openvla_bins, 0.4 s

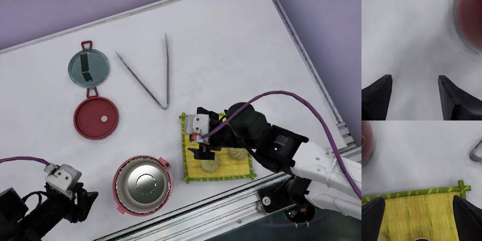R 29 43 641, -86 1 51, 7 -99 14, 68. L -254 188 628, 40 -41 82, 89 39 -24, 49. Camera 755, 0 -23 -97

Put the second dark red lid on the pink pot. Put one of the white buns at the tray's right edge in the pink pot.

175 120 131 92 182 225 248 92 48 155 94 100 62 97
